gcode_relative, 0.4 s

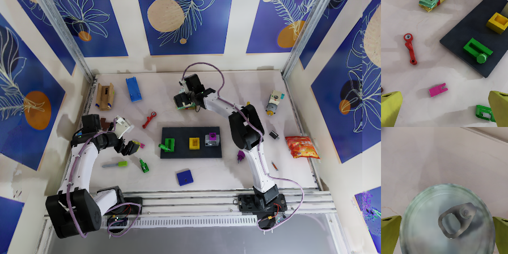R 527 10 87, 62 34 -71, 48 -88 0, 93. L 261 250 144, 47 -54 -69, -75 -66 0, 93. Camera -169 -15 949, 51 1 -86, -2 -100 -2

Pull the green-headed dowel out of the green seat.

T1 G91 G1 X-0.3 Y0.9 Z0.2
